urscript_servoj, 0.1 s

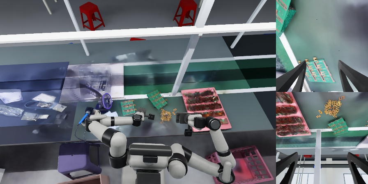R joints 51 82 114 -138 24 -67 -92, 277 -243 338, 54 1 -84, -3 100 -1, 89. L joints -50 44 -82 -130 -18 66 -34, 374 41 107, 40 -11 -91, -89 17 -41, 58. Camera -115 40 1259, 52 3 -85, 5 -100 -1
servoj([0.8950, 1.4305, 1.9898, -2.4127, 0.4145, -1.1713, -1.6049]) # right
rq_move(2) # right
servoj([-0.8643, 0.7629, -1.4373, -2.2751, -0.3134, 1.1592, -0.6013]) # left
rq_move(92) # left

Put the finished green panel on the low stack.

servoj([-0.8117, 0.5859, -1.4636, -2.1288, -0.4168, 1.1347, -0.5106]) # left
rq_move(126) # left
